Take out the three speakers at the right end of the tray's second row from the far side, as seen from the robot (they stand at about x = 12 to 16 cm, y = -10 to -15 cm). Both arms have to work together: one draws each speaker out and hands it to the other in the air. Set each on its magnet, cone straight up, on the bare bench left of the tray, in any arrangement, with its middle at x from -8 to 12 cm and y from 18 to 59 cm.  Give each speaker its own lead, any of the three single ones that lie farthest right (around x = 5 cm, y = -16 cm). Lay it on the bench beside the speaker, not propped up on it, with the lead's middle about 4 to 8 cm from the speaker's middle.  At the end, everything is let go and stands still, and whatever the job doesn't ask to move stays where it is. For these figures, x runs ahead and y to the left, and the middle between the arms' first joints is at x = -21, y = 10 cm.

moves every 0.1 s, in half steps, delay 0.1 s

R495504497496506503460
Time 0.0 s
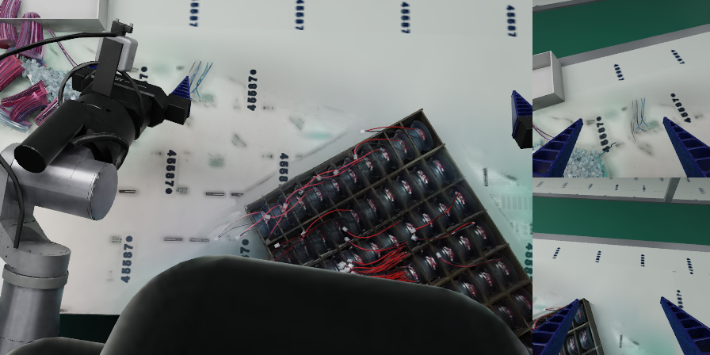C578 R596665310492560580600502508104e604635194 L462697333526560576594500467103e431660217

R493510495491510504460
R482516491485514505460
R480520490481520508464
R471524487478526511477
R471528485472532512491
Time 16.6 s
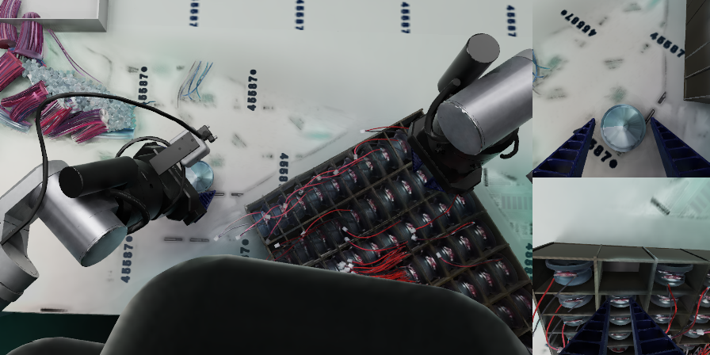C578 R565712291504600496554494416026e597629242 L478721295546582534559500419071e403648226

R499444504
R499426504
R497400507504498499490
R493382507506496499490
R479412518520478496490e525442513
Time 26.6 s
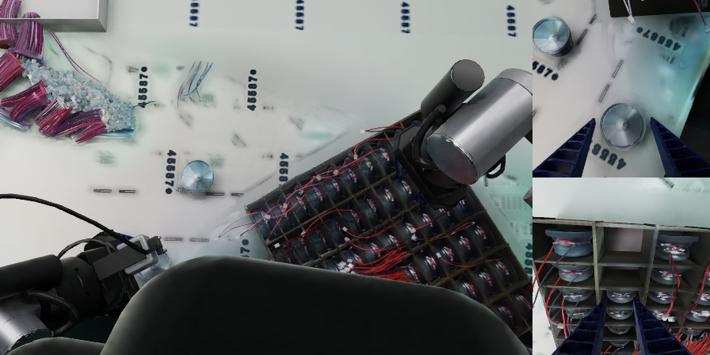C578 R558711287501600500553500415035e599630238 L461721260551582525544500410071e388628201

R500508500
hold
hold
hold
R500498500500498498495
R500498500498498498495
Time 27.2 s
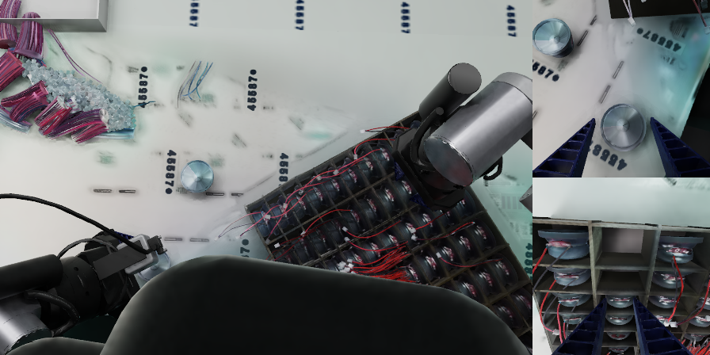C578 R559713287501600500553499415034e598630238 L461721260551582525544500410071e388628201

R500498502498500498495
R502500502500500498495
R500500500500500500495
R498498498500500500495
hold
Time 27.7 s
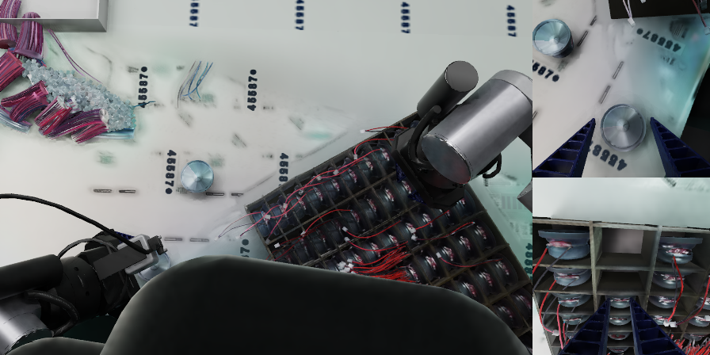C578 R558712287502600499553499416026e598630239 L461721260551582525544500410071e388628201

hold
hold
R502486502500500500474
R502472502
R499446504
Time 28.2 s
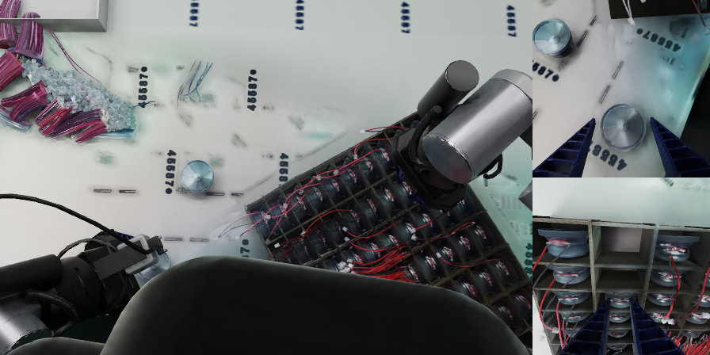C578 R559711286502600499553498416026e599629239 L461721260551582525544500410071e388628201

R498428502
R499402504502496500490
R495384507504494499490
R482410522520480496490 L505484503
R471448528531466492490e516456511 L507468505
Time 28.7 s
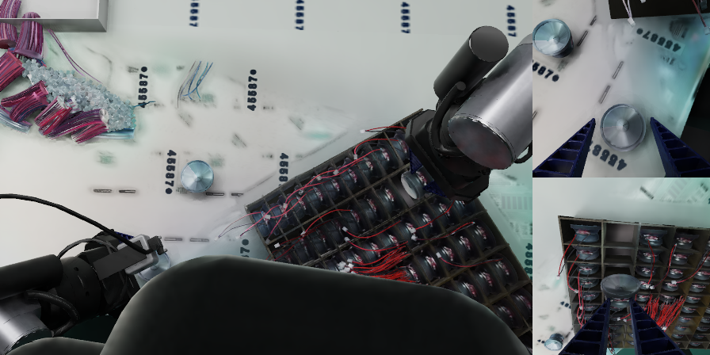C578 R558689287503600502557499418026e602622242 L461720260552582525544500410071e388628201

R464478524533460491490e514466507 L515446515498500498500
R468492525535460491490 L522434520
R465500519531460492490 L545428550493500495500
R465500517531460492490 L559430572486502493500
R463500518531460492490 L570430596486504491500
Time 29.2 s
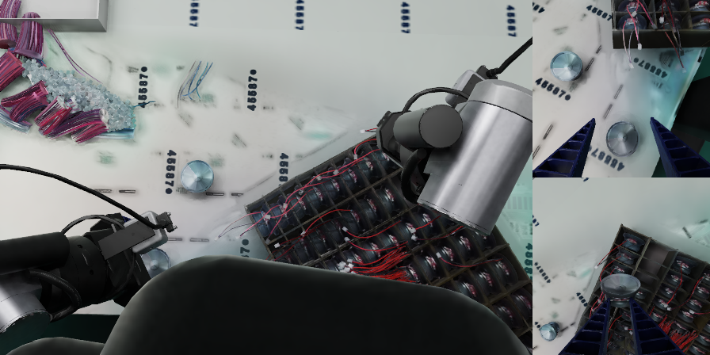C578 R551684295505594534582515444026e605617242 L468706265554582519544492411071e388630209

R464502515531460490490 L574434597484502491500
R465502517531462492490 L573438602484502493500
R464502515529462492490 L573438600484502491500
R464502515531460490490 L572440598482500491500
R464502515531460492490 L572440596482500491500
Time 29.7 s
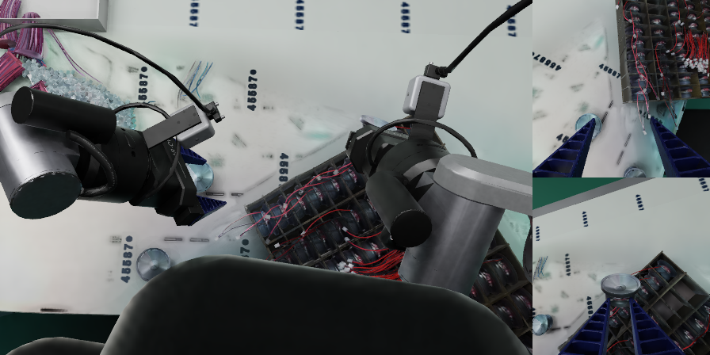C578 R542684301496579561597518483026e606620238 L488690288561579504541473413071e400640244

R466504513529462492490 L574438595482502491500
R467502517531462490490 L572440596480500492500
R469504516529464490490 L573448589482500491500
R473506516527466491490 L575458581482500493500
R476506513523470493490e505512473 L570486555487500496500
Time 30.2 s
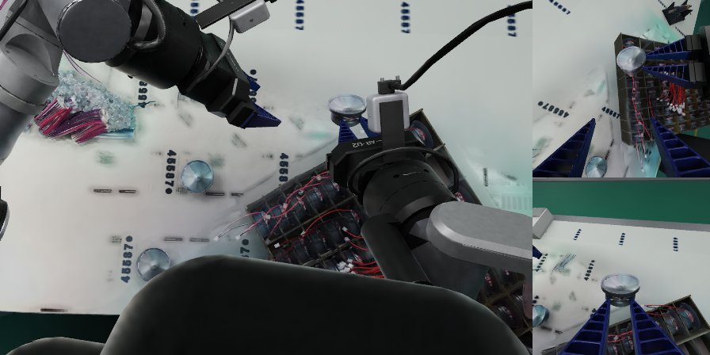C578 R533683307477559577597509522026e607622233 L508675311568573490536455418071e420636271

R482506510519476494490e503512475 L566508534491500498500
R490502510513484495490 L545522513
R491502508509488496490 L530520506
R496502503506494499490 L511512502
hold
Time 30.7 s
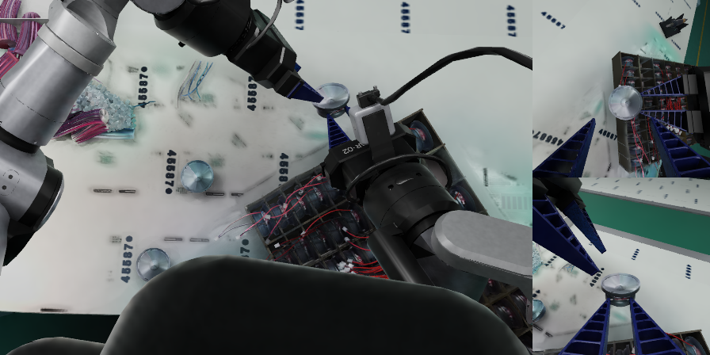C578 R529684310466549580592500539026e608623229 L520678317569571486535450421071e434633278

hold
hold
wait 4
L508508498
L517514495
L530522488
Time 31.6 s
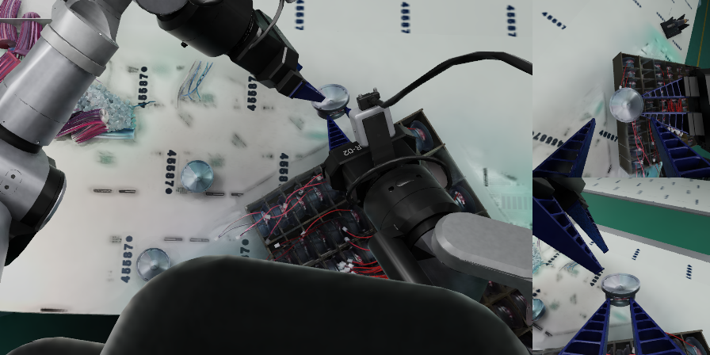C578 R529684310465549580592500540026e608624228 L521679317569571486536450421071e435634278

L534528487
L530528488
L526524489
L519518492
L515514493
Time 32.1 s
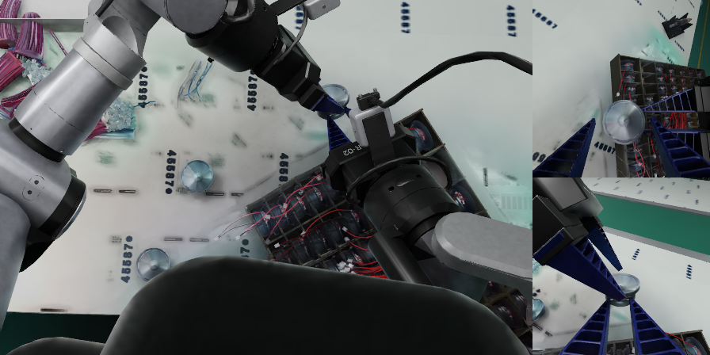C578 R529684310465549580592500540026e608624228 L528685315569571486536450421071e440635277

L507508496
L505502497
hold
hold
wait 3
L502500498500500498460
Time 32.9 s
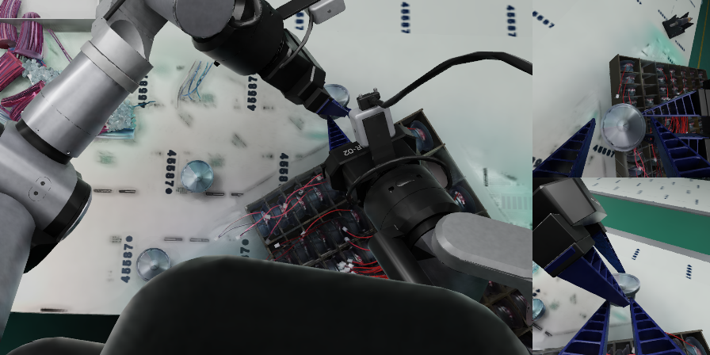C578 R529684310465549580592500540026e608624228 L529686314569571486536450421071e441636277

L502500498500500498460
L500502498500500500460
L500500498498500500460
L500500498498500500460
L500500498500500500460
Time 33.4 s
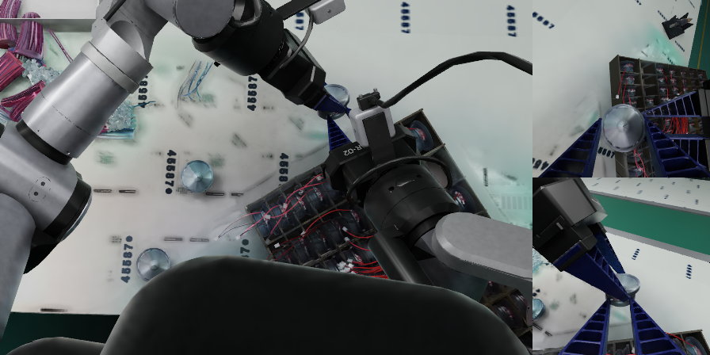C578 R529684310465549580592500540026e608624228 L529686314569571486536450421054e441636276

hold
hold
hold
hold
R500500500500500500514
R500500500500500500510
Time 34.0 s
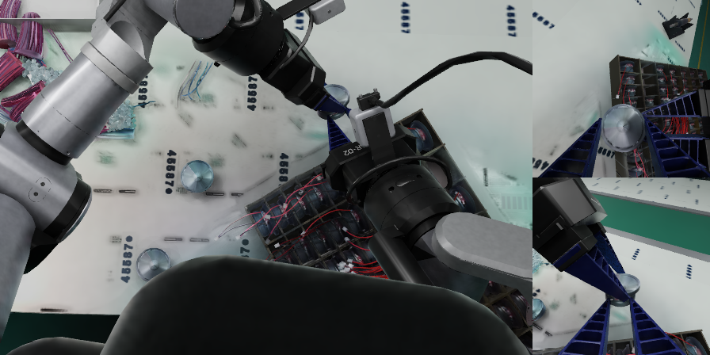C578 R529684310465549580592500540026e608623228 L529686314569571486536450421054e441636276

R500500500500500500507
L499500506
L499500504
L501500504
R507492484
R515484471498502500500
R527492462486514503500 L488490502
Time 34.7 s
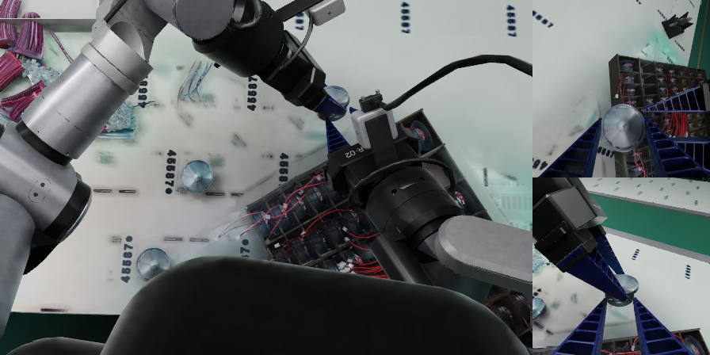C578 R530683308465549580592500540035e609623228 L529686314569571486536450421054e440636276

R533500463479522506500 L474480503
R538508466473530507500 L449488498505498503490
R544516467469536508500 L433498489507496505490
R543514471469538510500 L413516474512494508490
R545514471467538511500 L402530467516494511490
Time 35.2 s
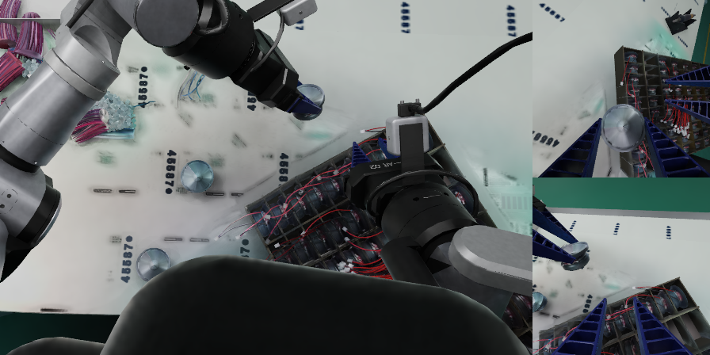C578 R540685298482566573598513513035e611619226 L518684313568573491539454420054e430638272

R547514470465538509500 L387540457519494513490
R547514472467540509500e499498504 L381538456521492512490
R548514474469540508500e500500502 L376540453521490512490
R549518470465540509500 L376540451520490510490
R551518471465540509500 L376542451521492512490
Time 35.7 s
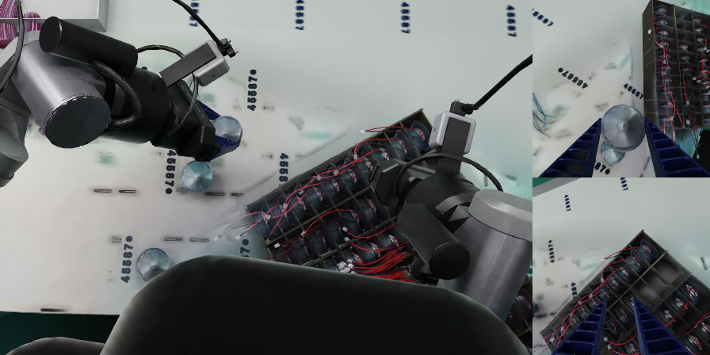C578 R552690289498586551594519471035e612617228 L488694304559580511549475417054e404640251

R552516475467540507500 L374542452521492512490
R552516473467540507500 L378544453518490511490
R552516473467542509500 L380548452517490513490
R552518473467540509500 L406560458512494510490
R550518474469538506500 L427570463507496507490e498490427
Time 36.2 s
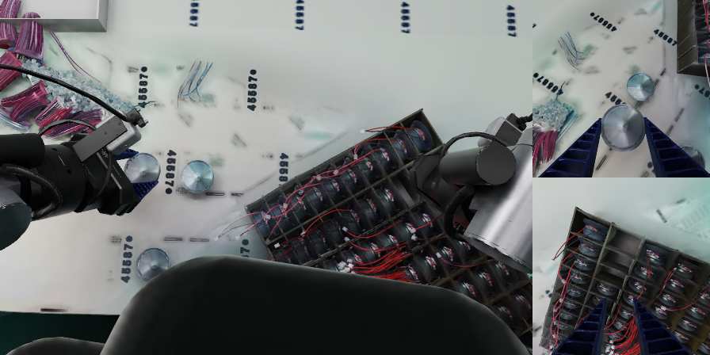C578 R563695280503598520575511435035e613614229 L457705294549582530557496418054e388633223

R542528477475532505500e497514495 L450570475503496504490e509506453
R535538483478526504500e493522493 L468564482500496502490
R519542484486516503500 L484546489
R511538494494508501500 L491534487
R501524494 L497516495
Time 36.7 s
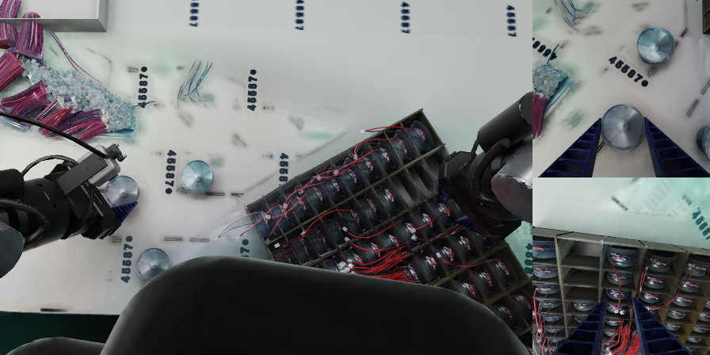C578 R571702276501600501558500419035e612617228 L448719289547582534559500419054e389633213

R501510496 L499506496
hold
hold
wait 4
R500508502500494500479 L500502498500500500518
R501518506500490500479 L500502498500500500518
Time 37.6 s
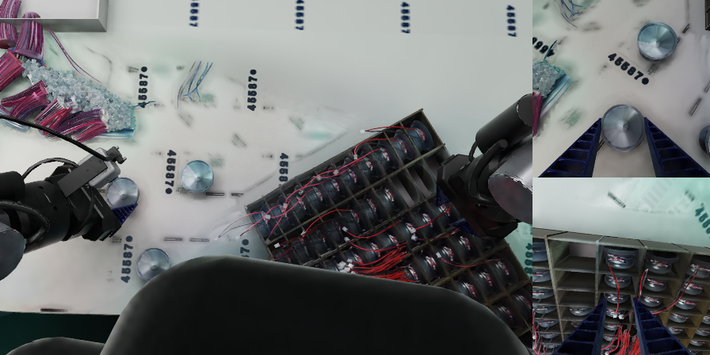C578 R572705275501600500559500419031e611618228 L447721289547582534559500419055e389634213

R499522506500494500489 L500500498500500500515
R499522506500496500500
R500518502
R502512502
R500506500
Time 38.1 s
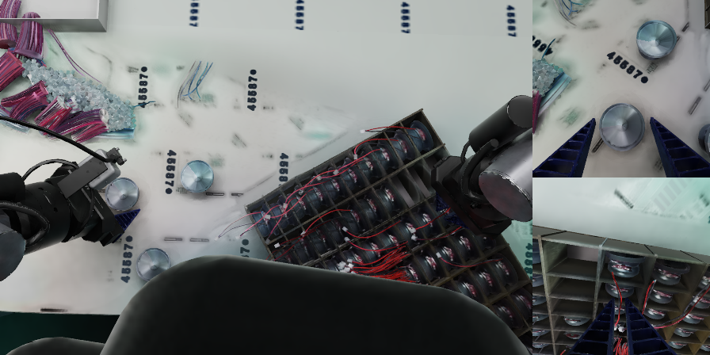C578 R572710276501600500562500422015e610620229 L447721288547582534559500419071e389634213

hold
hold
hold
R500500500500500500486
R500500500500500500486
